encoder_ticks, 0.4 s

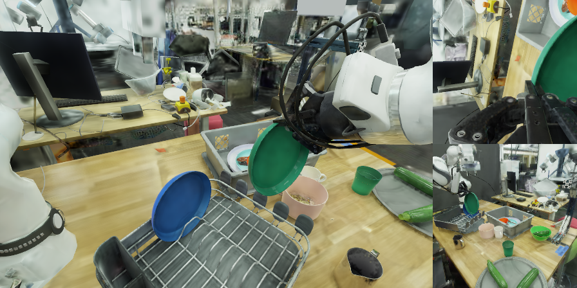R joints 4 -3 33 -138 -126 156 43, 498 345 355, 86 20 -48, -43 -24 -87, 3. Camera 161 584 546, 81 -25 -54, -28 -96 2
2092,2011,2428,481,616,3820,2534,3

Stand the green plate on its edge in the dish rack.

2120,2110,2464,544,267,3775,2781,0
